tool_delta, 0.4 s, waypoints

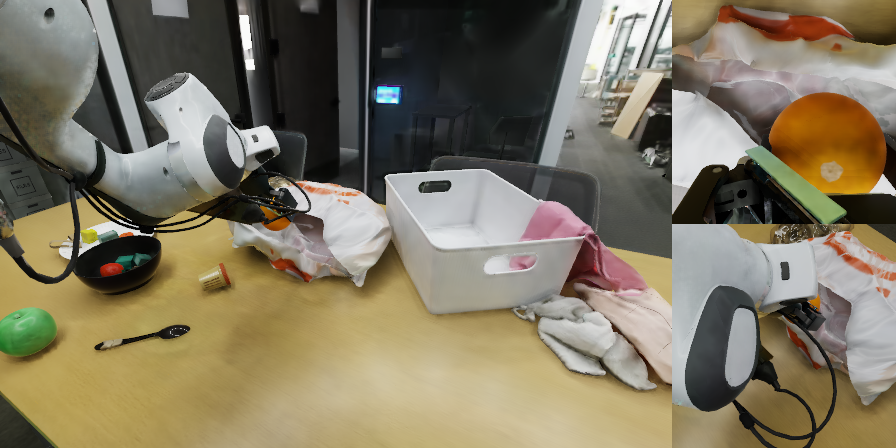R -136 315 656, 28 81 51, -88 0 47, 74. Camera 455, -1 46 89, 100 3 0

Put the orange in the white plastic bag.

R485500585500500500460
